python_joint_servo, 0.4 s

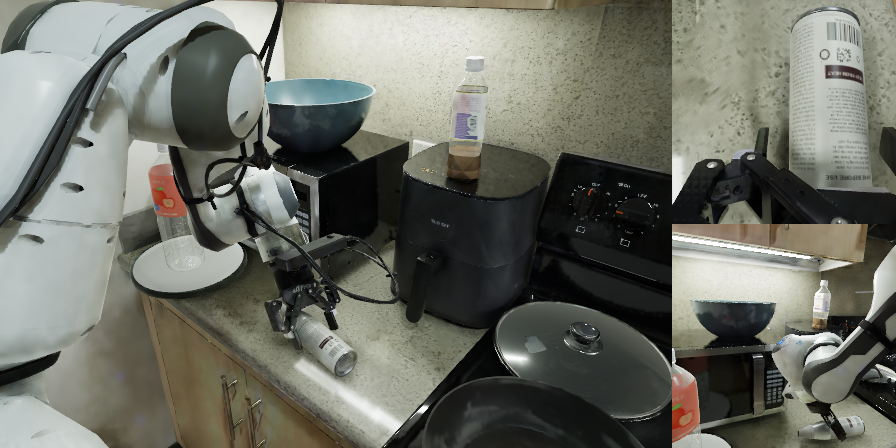R joints 8 27 16 -117 -38 116 -29, 495 105 26, -11 -54 -83, -98 20 0, 80. Camera -13 -332 618, 70 54 -46, 61 -79 0
arm.servo_j([0.142, 0.472, 0.278, -2.039, -0.660, 2.017, -0.498])
arm.gripper.move(0.080)

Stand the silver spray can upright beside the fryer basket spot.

arm.servo_j([0.140, 0.469, 0.279, -2.045, -0.657, 2.021, -0.498])
